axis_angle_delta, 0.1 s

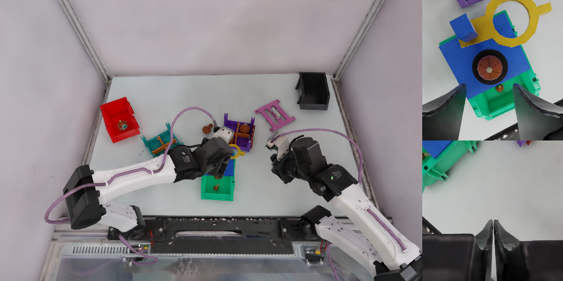R 175 -176 161, 52 49 -70, 69 -72 1, 1. L 200 22 160, 59 -32 -74, -49 -87 0, 53. Camera -174 13 968, 50 3 -87, 1 -100 -3

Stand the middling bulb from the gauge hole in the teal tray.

right position: 0.0 0.0 0.0; rotation: 0.08 0.02 1.00 0.2; gripper: 0.2
left position: 0.3 -0.1 -1.0; rotation: 0.33 0.70 -0.64 0.2; gripper: 5.3
